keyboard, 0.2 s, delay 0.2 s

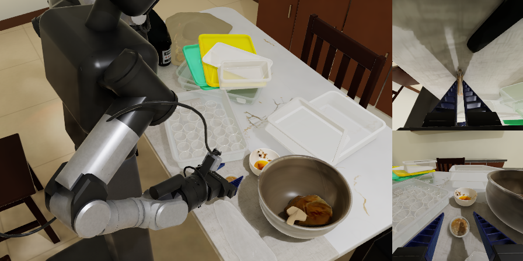R 104 899 744, 67 24 70, 72 0 -69, 72. L -213 963 1273, 14 94 -31, 91 0 42, 14. Camera 978, 0 70 72, 100 1 0

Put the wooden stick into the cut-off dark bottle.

L> d3 r19 w12 i7 q1 j4 x14
